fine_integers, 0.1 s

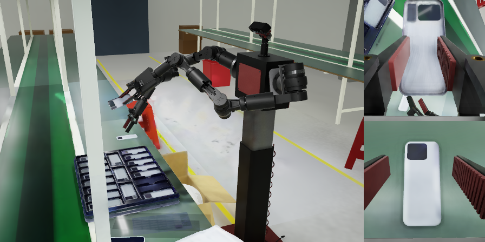R 647 -393 58, 57 1 -82, 0 -100 -1, 68. L 704 -87 348, 66 -42 -62, 30 -61 73, 32. Camera 1025 1675 871, -32 -88 -34, -94 34 0
64676,-39339,5842,-29897,3,-9416,6837,70412,-8664,34799,22286,7444,7090,3154

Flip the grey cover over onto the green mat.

64856,-39006,5940,-29795,202,-9251,7048,70255,-8902,34885,22260,7431,7127,3670
